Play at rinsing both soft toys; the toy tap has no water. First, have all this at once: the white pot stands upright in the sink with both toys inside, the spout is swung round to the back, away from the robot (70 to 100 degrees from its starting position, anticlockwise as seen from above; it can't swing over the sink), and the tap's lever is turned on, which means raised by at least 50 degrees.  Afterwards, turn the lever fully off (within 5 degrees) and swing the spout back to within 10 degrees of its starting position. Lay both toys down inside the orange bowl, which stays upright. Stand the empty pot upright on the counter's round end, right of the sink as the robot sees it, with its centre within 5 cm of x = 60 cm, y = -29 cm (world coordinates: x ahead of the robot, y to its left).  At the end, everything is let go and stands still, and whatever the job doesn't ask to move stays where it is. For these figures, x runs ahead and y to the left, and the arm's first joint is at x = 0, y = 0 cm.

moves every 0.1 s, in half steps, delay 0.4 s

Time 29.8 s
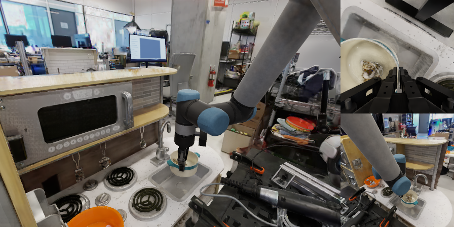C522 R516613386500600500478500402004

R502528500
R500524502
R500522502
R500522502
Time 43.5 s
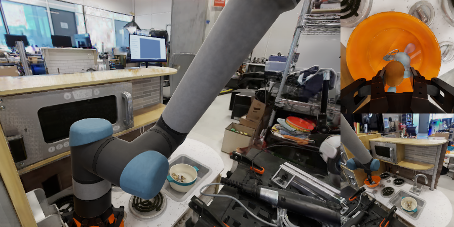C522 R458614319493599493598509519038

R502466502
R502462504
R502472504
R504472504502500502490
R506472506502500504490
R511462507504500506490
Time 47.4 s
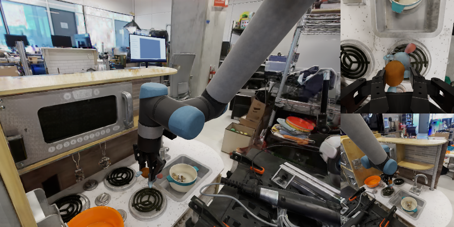C522 R489605372493600502564506423038

R596536582496568494490
R581532563496556494490
R561524546498544496490
R540518525498526498490
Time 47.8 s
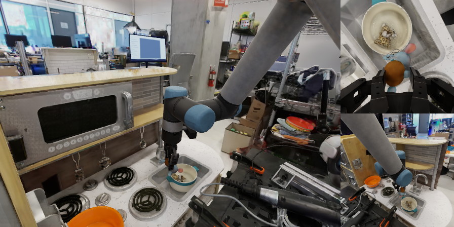C522 R508612393497600501514502401038

R519512511500512500490
R506508502
R502508498
R502508498
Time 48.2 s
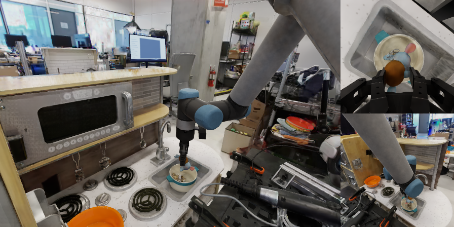C522 R519615402500600500487500401038

R502508498
R502506498
R502504498
hold
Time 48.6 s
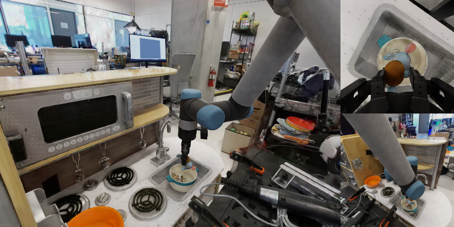C522 R520616403499600501483501401038

hold
R500514498500506498490
R500524498500512498490
R500530498500514500490
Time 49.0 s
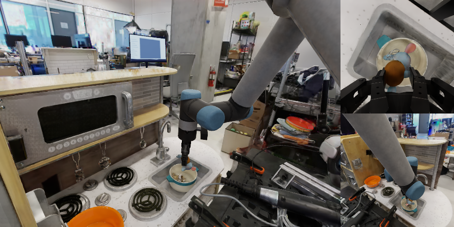C522 R520616403500600500483500401038

R500518500500510500490
R500516500
R498516500
R498520500
R498518502
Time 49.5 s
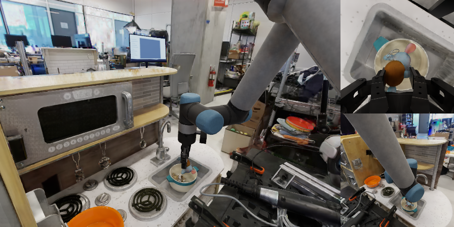C522 R521620402500600500477500403038

R498516502
R498514502
R498512502
R498512502
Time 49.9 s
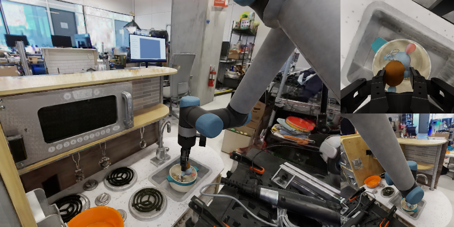C522 R521624402501600500476500403038

R498510502
R498506502
R498504502
R498506502
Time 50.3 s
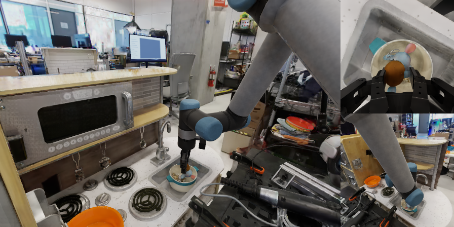C522 R521626402501600500476500403038

R498508502
R498506502
R496506504
R496504504
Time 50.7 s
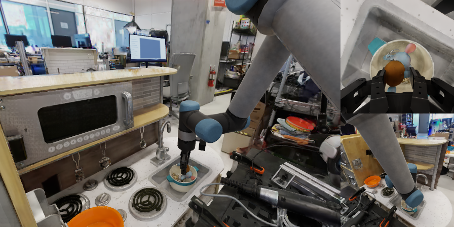C522 R521627402501600500476500403038

R498506502
R498504502
R498506502
R498504502
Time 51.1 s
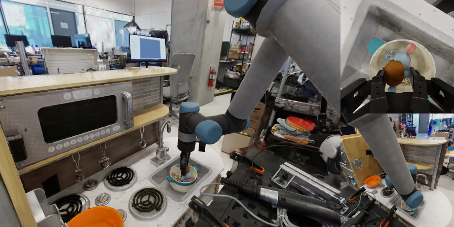C522 R521629402501600500476500403038

R498504500
R498504500
R498506500
R498506502
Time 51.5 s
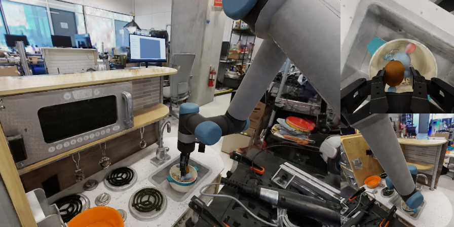C522 R521630402501600500476500403038

R498504502
hold
hold
hold
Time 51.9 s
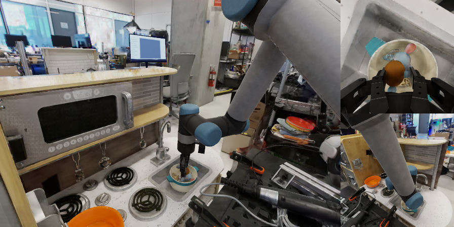C522 R521631402501600500476500403038

hold
R498500500500498502518
R498500500500498502518
R500500500500500500518
R502500500500500500513
hold
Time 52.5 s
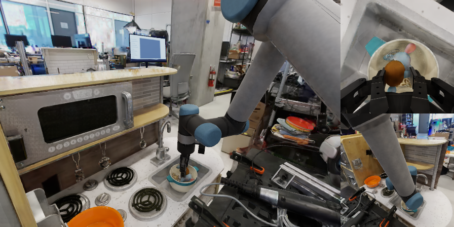C522 R521631402500600500476500403038

hold
hold
hold
hold
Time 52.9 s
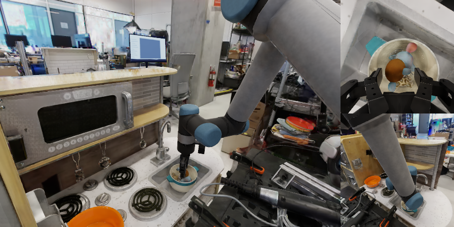C522 R521631403500600500477500403056

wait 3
R500488500
R500476500
R500472500
R500470500
R498468502
R498462502
R498462504
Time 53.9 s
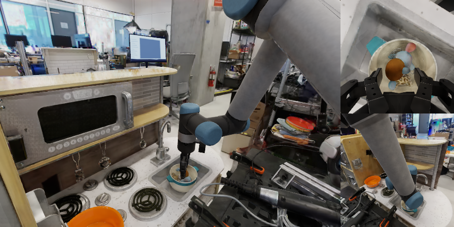C522 R521629402500600500477500403056

R498462502
R498462502
R498468502
R498478502
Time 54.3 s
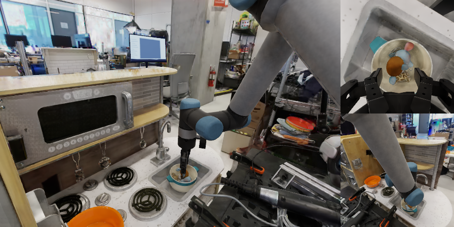C522 R521623402500600500477500403056

R498490502
R498494502
R498494502
R498494502
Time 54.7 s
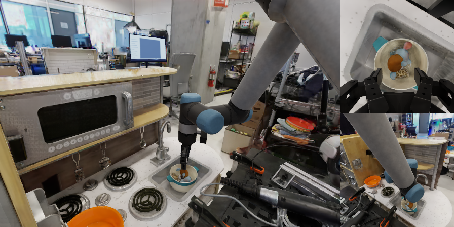C522 R521619402500600500477500403056

R498494502
R498496502
hold
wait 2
R498500502498504502500
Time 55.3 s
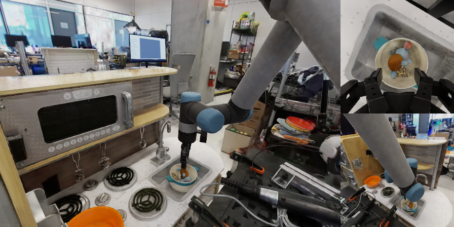C522 R521618402500600500477500403056

R493504509497516510500
R483508517491530521500
R474512528488546533500
R469512538481558541500
R467506548475568548500
R468496558470572554500
R473484568466574557500
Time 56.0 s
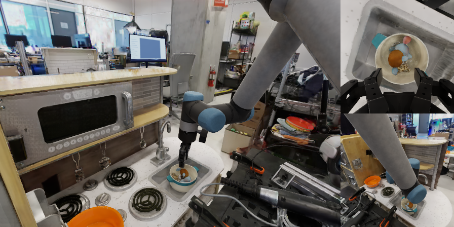C522 R518618405489599497462493408056

R481472573462574559500
R491460577458570559500
R503452576458564559500
R515448573460554557500
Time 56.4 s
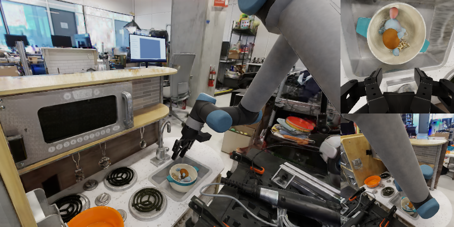C522 R512618413460591493437466430056

R523448565463544551500
R526454554467534542500
R525464540474526532500
R520480525483516521500
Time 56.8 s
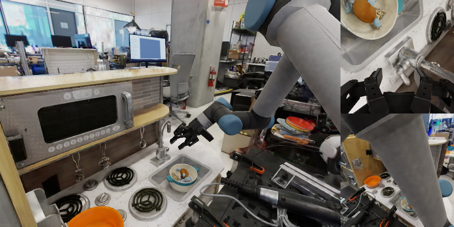C522 R511608428424565498437426477056

R511496509493508509500
R504506502
R502508500
R502508500
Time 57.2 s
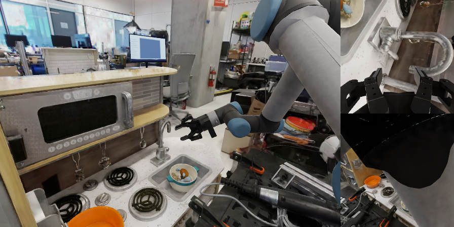C522 R515599437411546504454411501056

R502508498
R500506500
hold
hold
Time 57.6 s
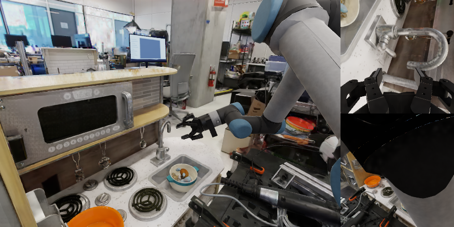C522 R515599437411546504454411502056

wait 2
R488500499500500500474
R476500500500500500474
R466500500500498500475
R470500502500498500489
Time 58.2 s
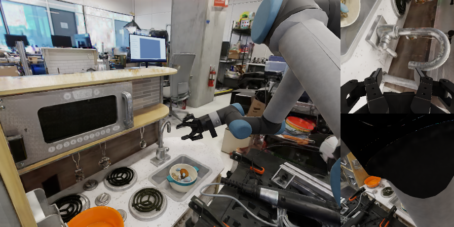C522 R515600437411546504454411503056

R472500504500496500500
R470500508500492500500
R469500510500490500500
R467500512500488500500
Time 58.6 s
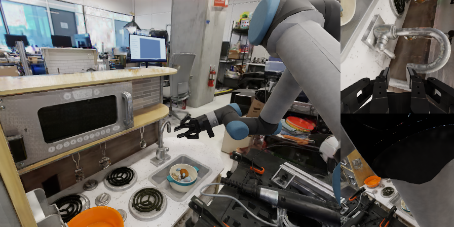C522 R512600437411546504454411502030

R476500508500492500500
R474500506500490500500
R474500504500488502500
R466500506500484502500
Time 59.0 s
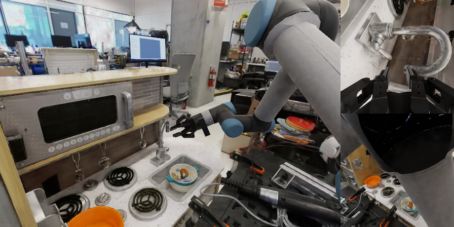C522 R506600439411546499454411500030

R466498506500484500500
R474498504500490500500
R474500500500490500500
R472500496500488500500
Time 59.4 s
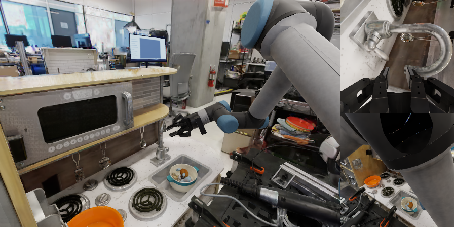C522 R502600440411545494455411497030

R464500497502484500500
R466500496502484500500
R476500498500488500500
R477498494500490500500
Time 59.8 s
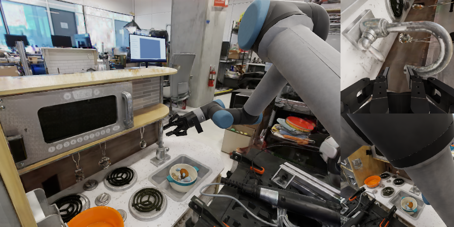C522 R497600440412545487455411494030

R479500491500490500500
R475500490500488500500
R479500491500488500500
R481500491500490500500
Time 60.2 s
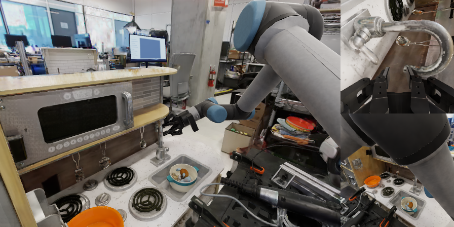C522 R492600440413546480456411490030

R483500493500492500500
R483500493500492500500
R488500497
R490500495
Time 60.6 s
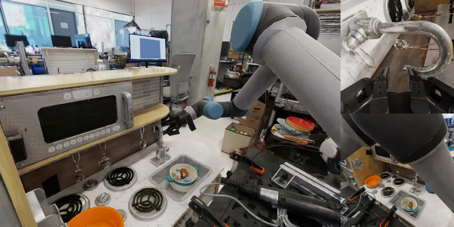C522 R488600438415546473456411487030

R492500495500496500500
R489500491500494500500
R489500493500494500500
R491500493500496500500
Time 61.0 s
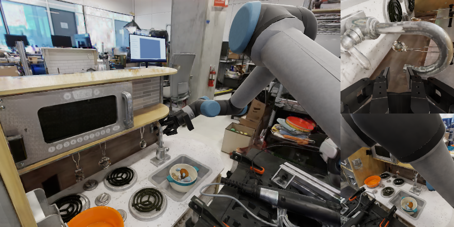C522 R487600437416545471457411485030

R492500495500496500500
R494500494
R492500495500496500500
R494500494
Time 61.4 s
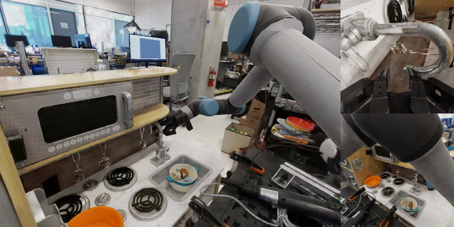C522 R485600436417545468457411484030

R494500494500496500500
R494500496
R494500496500496500500
R494500494
